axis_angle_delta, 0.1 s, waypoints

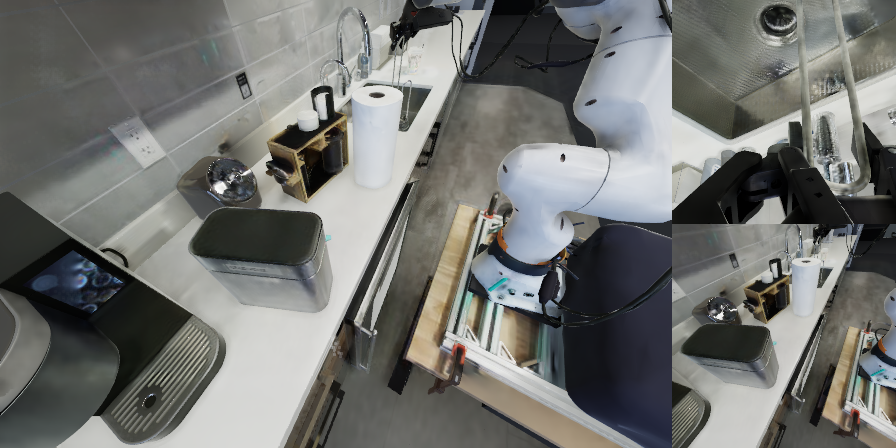R 580 -596 278, 45 -27 -85, 54 84 2, 34. Camera 189 489 539, 38 -52 -76, -85 -51 -8

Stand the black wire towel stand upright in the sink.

position: 0.9 -0.6 -4.3; rotation: -0.67 -0.74 -0.10 3.3; gripper: 0.0
